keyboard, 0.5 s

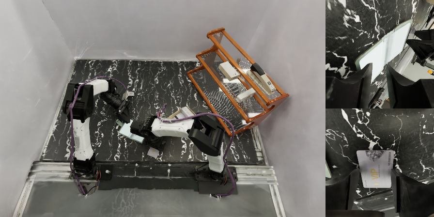R -31 911 311, 15 97 20, 91 -5 -41, 53. L -188 904 458, 71 62 -33, 58 -78 -23, 22. Camera 931, 1 86 51, 100 -1 0

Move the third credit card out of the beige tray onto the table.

R> d1 f2 s1 x4
